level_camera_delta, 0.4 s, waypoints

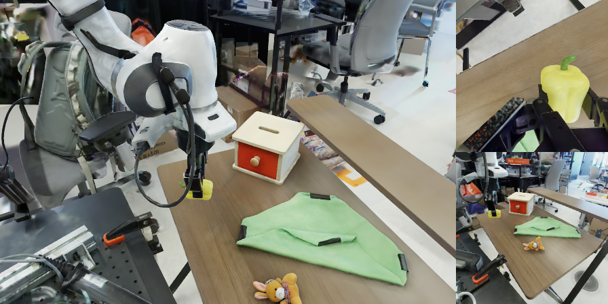R -64 488 545, -1 100 0, 7 0 100, 40. Camera 579, 0 59 81, 100 0 0

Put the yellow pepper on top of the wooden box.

R600422611500498500460
